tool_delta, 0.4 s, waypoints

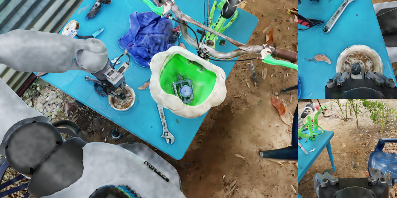R 483 722 -143, 20 58 79, 97 2 -26, 90. L -109 996 268, 21 96 -18, -67 1 -74, 25. Camera 1036, 0 97 25, 100 0 0

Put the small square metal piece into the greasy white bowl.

L500505516499498500489
